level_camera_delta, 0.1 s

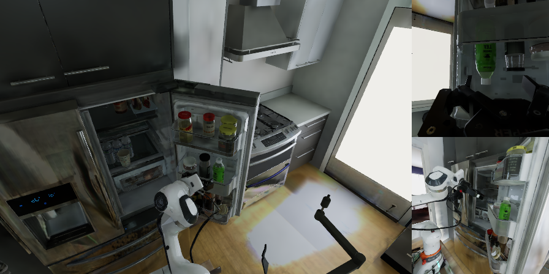R -5 796 779, 47 41 79, -86 0 51, 88. Camera 1295, 0 58 82, 100 0 0

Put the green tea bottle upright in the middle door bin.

done
